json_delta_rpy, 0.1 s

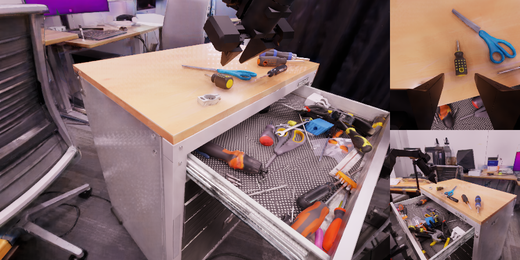R 451 222 79, 51 -9 -85, -18 -98 0, 48. Camera 170 590 200, 60 -57 -57, -66 -75 6

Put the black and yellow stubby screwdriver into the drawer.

{"arm": {"position": {"x": 10.4, "y": -3.6, "z": -8.4}, "rotation": {"roll": 0.1, "pitch": 0.0, "yaw": 1.5}, "grip": 0.58}}
